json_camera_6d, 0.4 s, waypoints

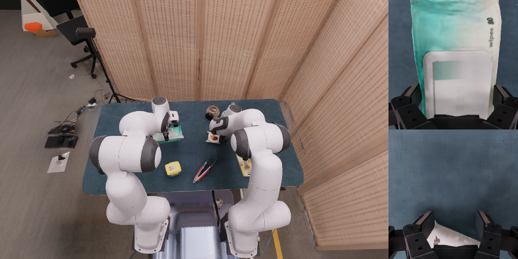R 192 57 1409, -12 54 83, 10 84 -53, 52. L -179 27 1277, -2 52 85, 21 84 -51, 79. Camera 1242, 2 -53 -85
{"right": {"position": [0.192, 0.057, 1.409], "rotation": [0.988, -0.020, 0.156, 0.100, 0.843, -0.528], "gripper": 0.052}, "left": {"position": [-0.179, 0.027, 1.277], "rotation": [0.978, -0.166, 0.123, 0.206, 0.836, -0.509], "gripper": 0.079}}

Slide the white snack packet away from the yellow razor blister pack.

{"right": {"position": [0.192, 0.056, 1.405], "rotation": [0.987, -0.022, 0.159, 0.104, 0.846, -0.523], "gripper": 0.052}, "left": {"position": [-0.178, 0.026, 1.280], "rotation": [0.978, -0.168, 0.124, 0.208, 0.834, -0.511], "gripper": 0.039}}
